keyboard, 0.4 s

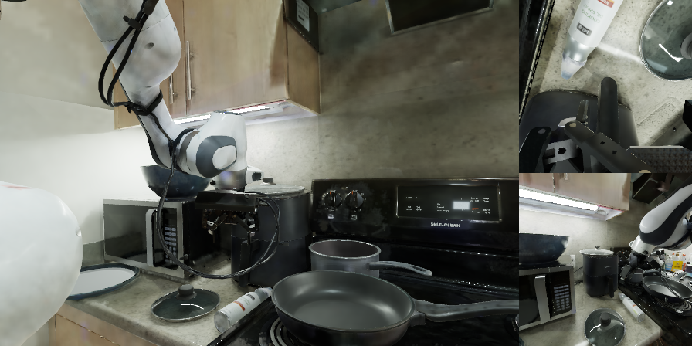R -78 184 761, -3 94 34, -99 -6 10, 87. Camera 318, 0 0 100, 100 3 0

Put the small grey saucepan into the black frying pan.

> d40 r18 s12 e3 j1
